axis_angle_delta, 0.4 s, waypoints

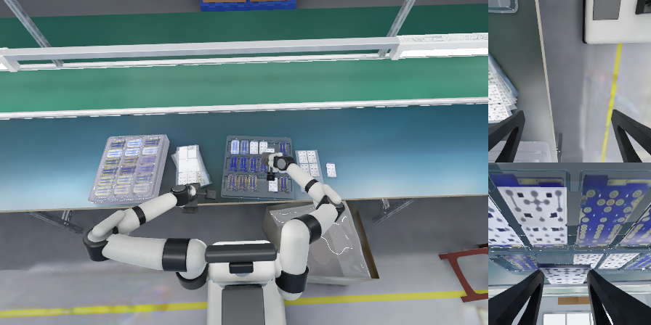R 575 -160 61, 58 -4 -82, 8 100 1, 43. L 300 215 153, -1 -2 -100, -100 1 1, 89. Camera -114 -9 1264, 48 -1 -87, -3 -100 -1

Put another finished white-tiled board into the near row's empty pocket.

right position: -11.4 3.6 -0.5; rotation: 0.22 0.98 -0.01 1.3; gripper: 3.9
left position: 0.0 0.0 0.0; gripper: 8.9
